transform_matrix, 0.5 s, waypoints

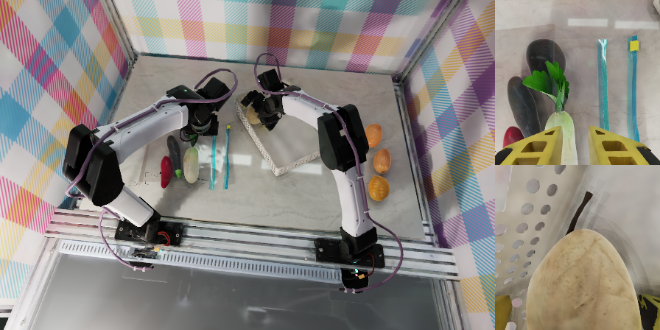R 462 21 39, 37 40 -84, -37 -77 -52, 93. L 305 182 147, 42 17 -89, 9 -98 -15, 18. Camera -185 3 860, 47 3 -88, 10 -100 2
right matrix: 0.852 -0.375 0.365 0.462 -0.506 -0.766 0.395 0.021 0.132 -0.522 -0.843 0.039; gripper: 0.093
left matrix: 0.901 0.095 0.424 0.305 0.022 -0.985 0.172 0.182 0.434 -0.146 -0.889 0.147; gripper: 0.018

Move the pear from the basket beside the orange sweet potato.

right matrix: 0.853 -0.381 0.357 0.461 -0.506 -0.772 0.384 0.020 0.130 -0.508 -0.851 0.035; gripper: 0.032
left matrix: 0.901 0.095 0.424 0.305 0.022 -0.985 0.173 0.182 0.433 -0.147 -0.889 0.147
